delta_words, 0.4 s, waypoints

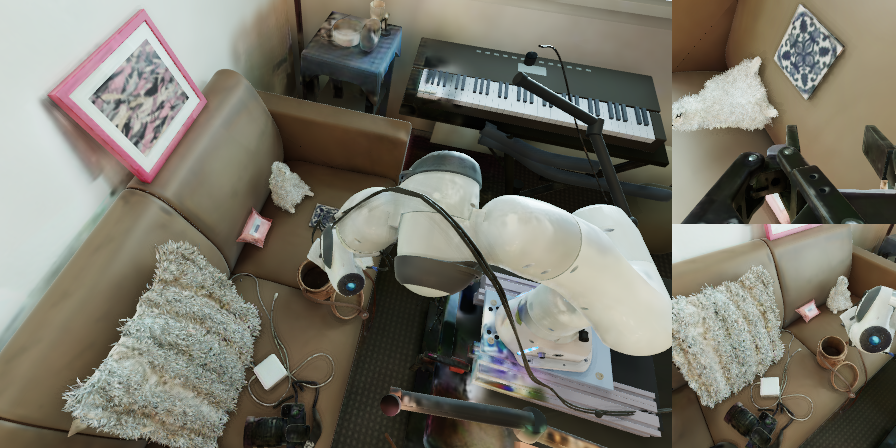R -29 1036 568, -19 66 73, 23 75 -62, 52. Camera 1199, 0 85 52, 100 0 0

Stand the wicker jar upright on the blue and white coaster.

R left 19 up 13 near 94 tipnear 31 cw 9 tipright 2 open 1
